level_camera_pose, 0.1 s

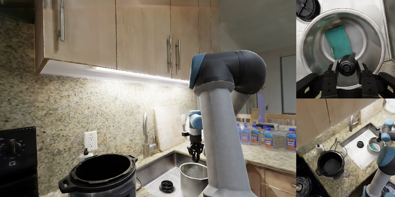R 300 386 853, 0 100 -1, 87 1 49, 28. Camera 599, 0 0 100, 100 2 0
R575596463500600499587501549028

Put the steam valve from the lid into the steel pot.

R572599461500600500587501549000
